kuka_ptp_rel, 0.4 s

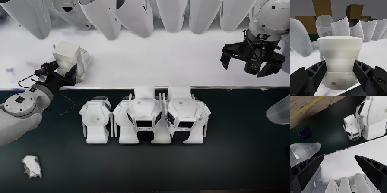R joints 38 -50 -53 -82 19 -45 76, 450 -303 284, -10 -12 -99, 33 93 -14, 90. L joints 9 -23 35 -96 -87 -19 13, 542 294 138, 87 -25 -42, -28 -96 -1, 65. Camera 156 -1 851, 34 0 -94, 0 -100 0

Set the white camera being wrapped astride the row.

R: GRIP(89.3)
L: PTP_REL {A1 -2.80, A2 0.04, A3 3.32, A4 -0.27, A5 8.84, A6 0.99, A7 3.69}
L: GRIP(25.3)
